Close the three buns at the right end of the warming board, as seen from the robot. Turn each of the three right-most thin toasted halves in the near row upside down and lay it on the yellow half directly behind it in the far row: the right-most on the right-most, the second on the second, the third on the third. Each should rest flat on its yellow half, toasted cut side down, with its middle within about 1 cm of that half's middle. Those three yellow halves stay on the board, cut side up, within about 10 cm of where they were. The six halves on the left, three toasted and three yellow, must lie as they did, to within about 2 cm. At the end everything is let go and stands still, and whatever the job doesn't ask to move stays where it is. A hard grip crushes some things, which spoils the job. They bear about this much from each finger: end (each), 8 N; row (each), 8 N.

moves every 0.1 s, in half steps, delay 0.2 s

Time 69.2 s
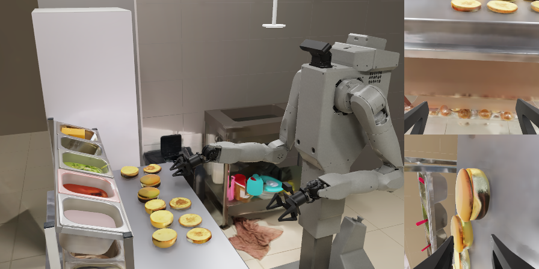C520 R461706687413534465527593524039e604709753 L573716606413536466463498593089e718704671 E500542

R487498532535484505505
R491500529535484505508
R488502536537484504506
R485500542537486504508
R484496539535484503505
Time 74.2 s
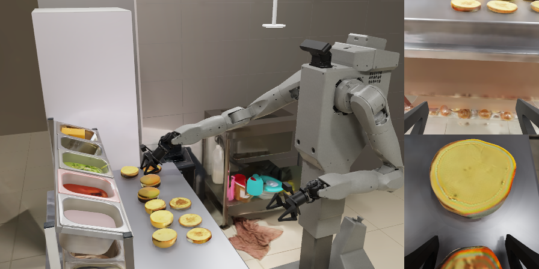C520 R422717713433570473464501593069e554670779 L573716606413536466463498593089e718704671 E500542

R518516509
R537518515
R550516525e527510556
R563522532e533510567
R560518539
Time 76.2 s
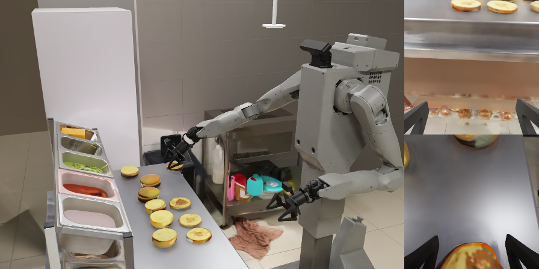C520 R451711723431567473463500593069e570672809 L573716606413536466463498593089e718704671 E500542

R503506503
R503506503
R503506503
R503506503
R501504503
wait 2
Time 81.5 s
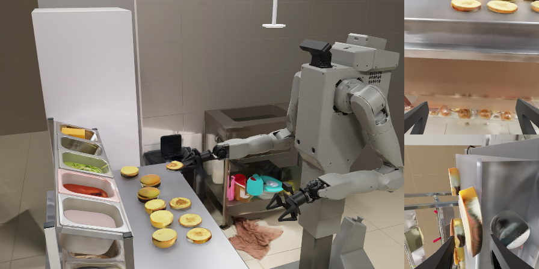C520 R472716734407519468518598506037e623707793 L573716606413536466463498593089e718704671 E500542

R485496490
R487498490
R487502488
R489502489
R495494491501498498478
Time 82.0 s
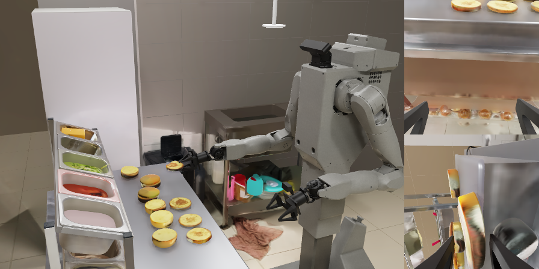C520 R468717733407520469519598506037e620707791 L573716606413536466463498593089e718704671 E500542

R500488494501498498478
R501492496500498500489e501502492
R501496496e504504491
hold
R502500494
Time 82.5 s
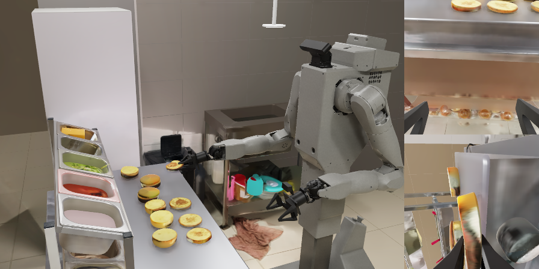C520 R467716731408520468519598506015e618707790 L573716606413536466463498593089e718704671 E500542

R501500496
hold
R499482497504500500500
R497462497508498501500
R475448492518494509500
R454444492528492516500
R440440493534490518500
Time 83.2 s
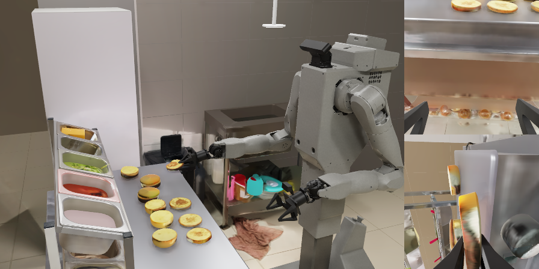C520 R467713730408522467520598511015e617706790 L573716606413536466463498593089e718704671 E500542

R440440493531490519500
R443444492531490519500e435476511
R445450491532490517500
R465466495559486526500
R484482496586482537500
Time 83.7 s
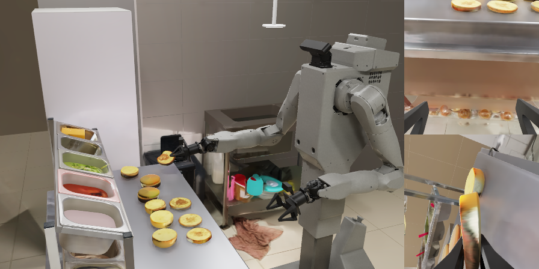C520 R455702728408518465504592538015e603700796 L573716606413536466463498593089e718704671 E500542

R493490512604480542500
R491490518608480543500
R490484515611480547500
R488478514612478548500
R488478514611480547500e458438546
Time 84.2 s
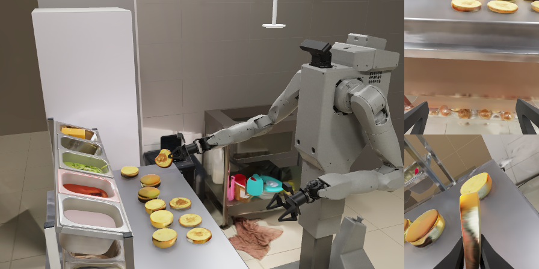C520 R454701725409518464473541587015e592688809 L573716606413536466463498593089e718704671 E500542

R486476514607480545500e462446534
R488482508605480545500
R496494500608478543500
R491486505606480543500
R483474515605482545500
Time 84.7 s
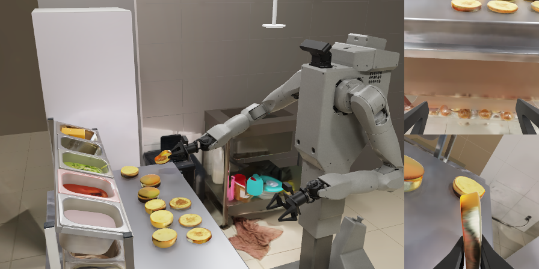C520 R454702725409518463459446574015e582674818 L573716606413536466463498593089e718704671 E500542

R454468501570486530500
R428472486536490512500
R424478480517494505500e462508455
R432482466516492504500e463512448
R438498462517490500500
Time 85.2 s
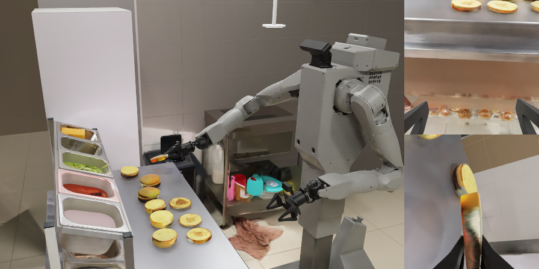C520 R446701726409521463470407520015e572664819 L573716606413536466463498593089e718704671 E500542

R443506466518492499500
R433486469516492504500
R427480468517490505500
R431484472516492502500
R437486468514492502500
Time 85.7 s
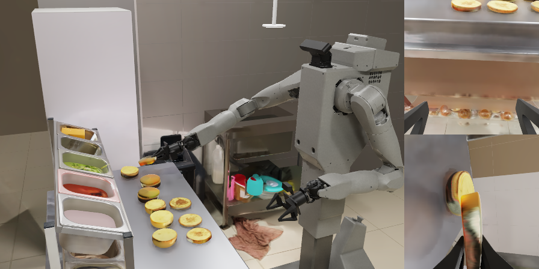C520 R431702719412526460471404503015e563665807 L573716606413536466463498593089e718704671 E500542

R445494471513492501500
R452496474510492502500
R461494478508494501500
R470498484
R476500486
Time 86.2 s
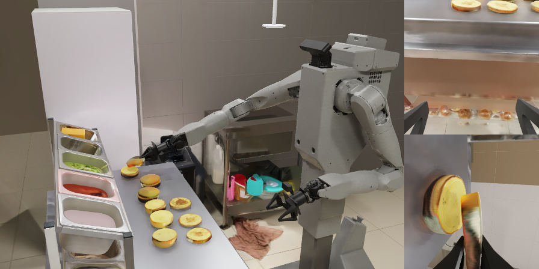C520 R418701714414530458472405489015e554663795 L573716606413536466463498593089e718704671 E500542

R483502484
R486504486
R487502488
R485500490
R485498490502498501500
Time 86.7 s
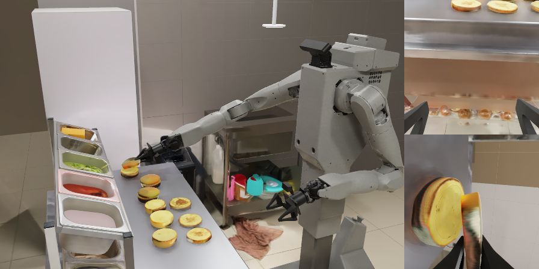C520 R413702712415531458472405487015e551662788 L573716606413536466463498593089e718704671 E500542

R489498489
R495496491
R498496495
hold
hold
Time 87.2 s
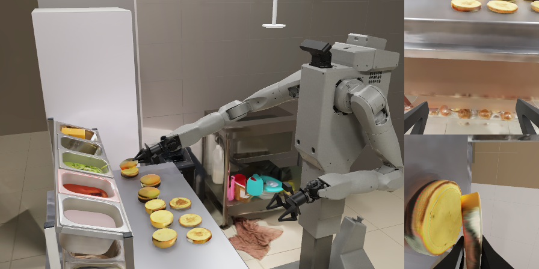C520 R410702710415531458472405487015e550662785 L573716606413536466463498593089e718704671 E500542

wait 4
R503506488
R506508479
R509510473
R506508481
R499510491
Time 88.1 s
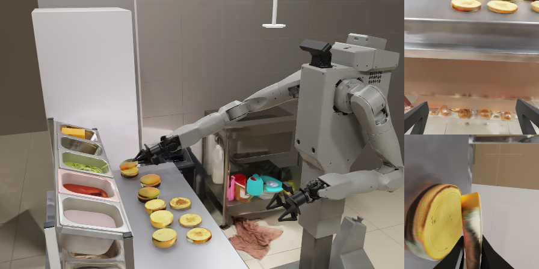C520 R411703708415531458472405486015e550662784 L573716606413536466463498593089e718704671 E500542

R494510498
R495510502500500500510
R497506503499500502510
R495506507499500502516
R496510509500500500510
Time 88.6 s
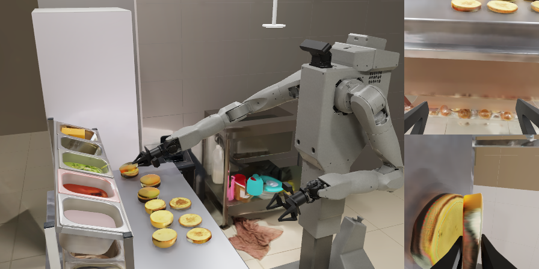C520 R411705706415531458472405486021e549663781 L573716606413536466463498593089e718704671 E500542

R498508506500500500506
R500502500
hold
hold
hold
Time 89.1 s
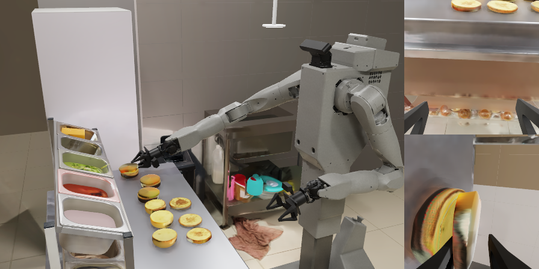C520 R410706708415531458472405486034e550663781 L573716606413536466463498593089e718704671 E500542

hold
R515504506
R530504512499500497500
R550506525
R562510549
R543510550
R544506546
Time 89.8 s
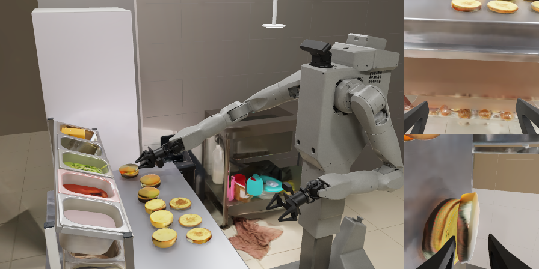C520 R417705706416530456473405487034e552664787 L573716606413536466463498593089e718704671 E500542

R553496541
R565486531
R560488539
R548486541
R539480531
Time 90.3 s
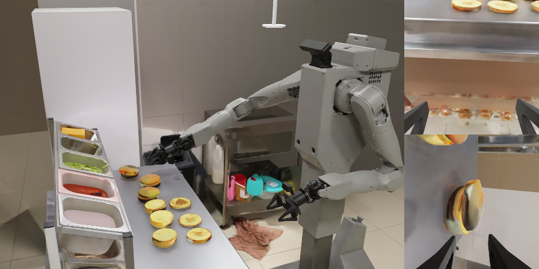C520 R430703714416531456472405487034e559663803 L573716606413536466463498593089e718704671 E500542

R523488518
R519488516
R523492512
R526494510e518500520
R516496519e515502517
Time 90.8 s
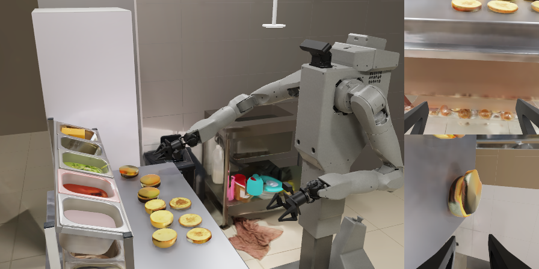C520 R438699718415530456473405487034e563660813 L573716606413536466463498593089e718704671 E500542

R513500516
R516502513
R516498509
R513496512
R510500513
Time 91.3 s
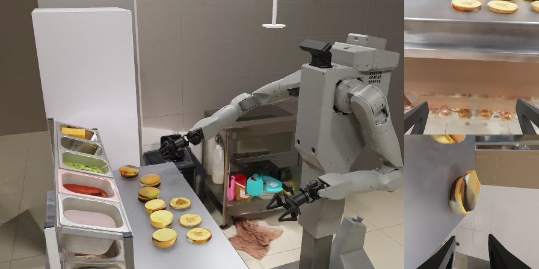C520 R442697720415530456472405487034e566659816 L573716606413536466463498593089e718704671 E500542

R504502510
R501502507
R500502504
R500502504
R500502504
R500502504
hold
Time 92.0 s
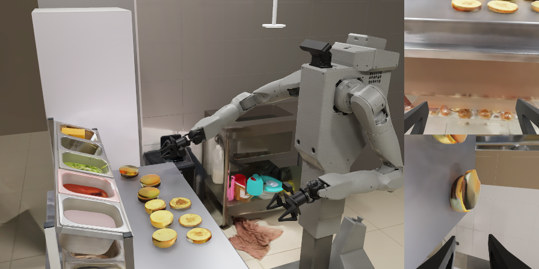C520 R443697721415531457472405486034e567658818 L573716606413536466463498593089e718704671 E500542

hold
hold
hold
hold
hold
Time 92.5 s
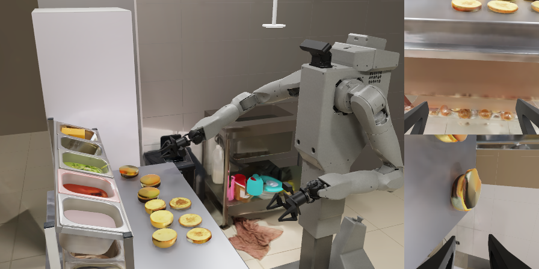C520 R443697721415531457472405487034e567658818 L573716606413536466463498593089e718704671 E500542

hold
hold
hold
hold
hold
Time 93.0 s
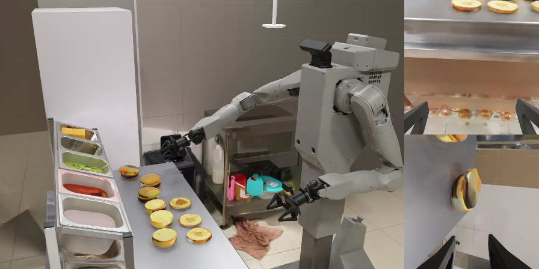C520 R443697722415531457472405487034e567658818 L573716606413536466463498593089e718704671 E500542

hold
hold
hold
hold
hold
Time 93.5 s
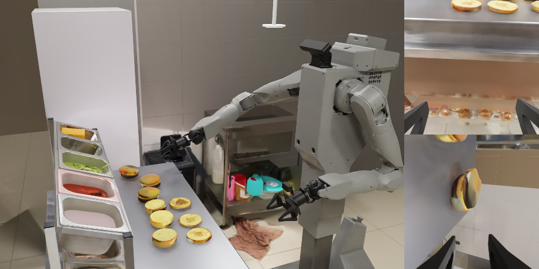C520 R443697722415531457472405487034e567658818 L573716606413536466463498593089e718704671 E500542

done
